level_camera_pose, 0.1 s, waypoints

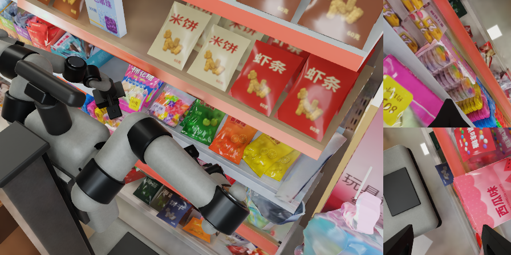R 11 1103 692, -29 84 46, 86 2 50, 55. L -265 1000 926, 10 99 13, -94 14 -32, 0. Camera 1365, 0 77 64, 100 0 0
R503776423471584546586502550055 L434750481510599513406514468000

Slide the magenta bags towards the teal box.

R497797419468560573594526520056 L435743480520594526416530456000
